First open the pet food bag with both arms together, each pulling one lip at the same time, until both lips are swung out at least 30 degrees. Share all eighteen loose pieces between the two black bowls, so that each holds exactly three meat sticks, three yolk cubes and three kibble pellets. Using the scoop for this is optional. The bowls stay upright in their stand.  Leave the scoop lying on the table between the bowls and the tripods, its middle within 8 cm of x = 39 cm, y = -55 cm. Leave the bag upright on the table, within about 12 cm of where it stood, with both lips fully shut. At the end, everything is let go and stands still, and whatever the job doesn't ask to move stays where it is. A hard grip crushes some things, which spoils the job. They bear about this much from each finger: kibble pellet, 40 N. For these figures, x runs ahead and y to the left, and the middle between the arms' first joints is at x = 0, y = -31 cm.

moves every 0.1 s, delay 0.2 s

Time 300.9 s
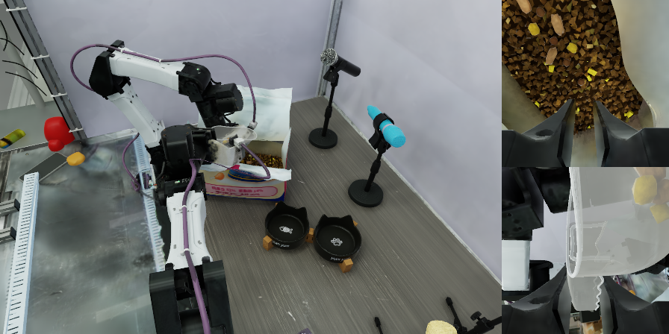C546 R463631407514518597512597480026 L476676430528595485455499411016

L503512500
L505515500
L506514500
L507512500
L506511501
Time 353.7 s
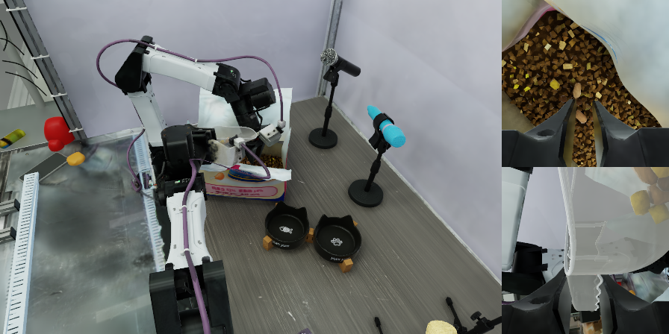C546 R463631407514518597512597480026 L504676425536584459427497431015

L495481502500498500500
L491462504500496499500
L486457506499489499517
L478461507498482499517
L470470509498477500527
L469475510498474501516
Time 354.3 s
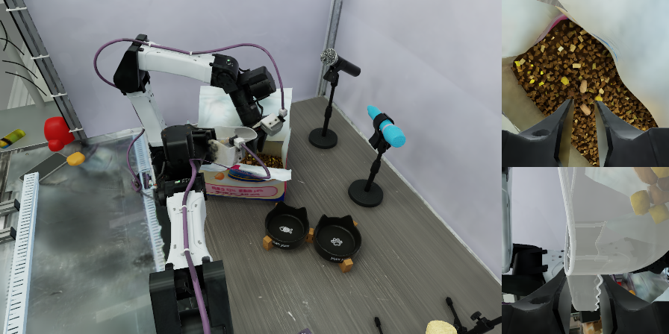C546 R463631407514518597512597480026 L505666425541582460431500428025

L470477510497473501525
L470479512497472501515
L470479513497471501525
L470477513497471500515
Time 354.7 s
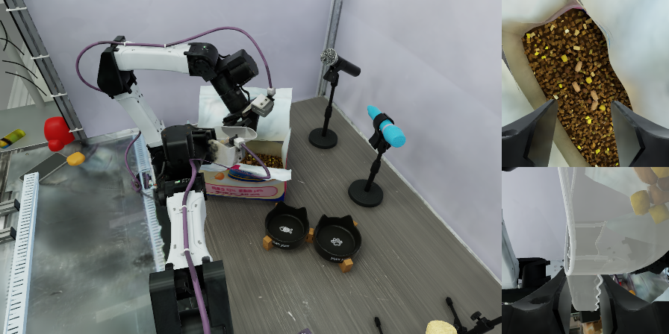C546 R463631407514518597512597480026 L498656427553579469449501414055

L478484511498478501511
L486491509499485501500
L492500507500491502500
L494504505501495503500
